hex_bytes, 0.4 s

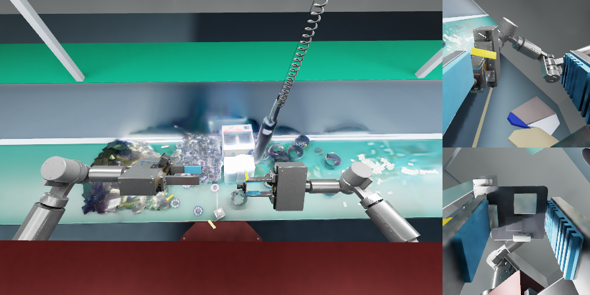R 86 572 187, -100 2 -1, 1 71 -71, 37. L -66 469 187, 100 0 0, 0 -70 -71, 58. Base. Head 0 60. Camera 834, 0 87 50, 100 0 0

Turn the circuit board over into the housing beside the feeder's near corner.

800800800800800800A008008008008008008003868008FC800800800
